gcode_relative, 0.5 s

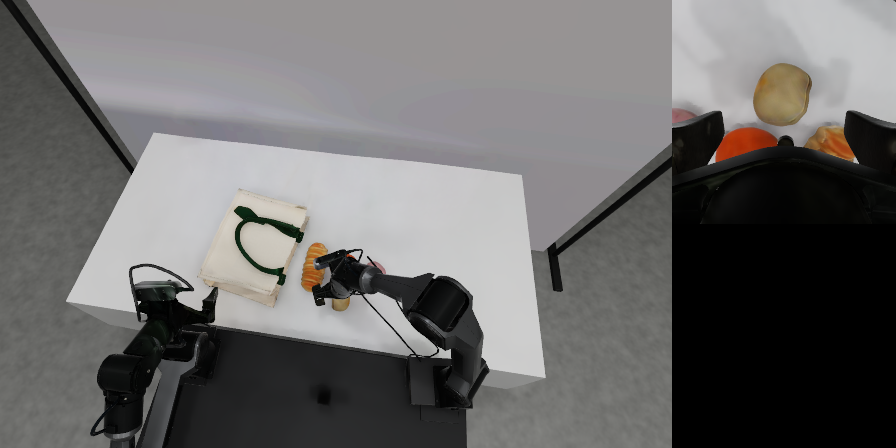R 208 -19 86, 13 5 -99, -38 93 0, 99. L 106 305 291, 84 -5 -54, 5 100 -1, 99. Camera -138 -23 1086, 49 3 -87, 11 -99 2

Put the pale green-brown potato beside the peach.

T1 G91 G1 X-0.7 Y-3.1 Z-45.4 A-0.2 B0.1 C0.0 S97.4
